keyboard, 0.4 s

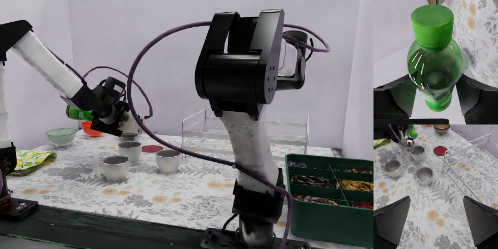R 117 120 822, -62 16 77, 78 0 63, 86. L -278 223 1058, -4 36 93, -26 90 -36, 57. Camera 374, 0 23 97, 100 0 0

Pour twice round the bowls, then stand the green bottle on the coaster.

L> f1 x41
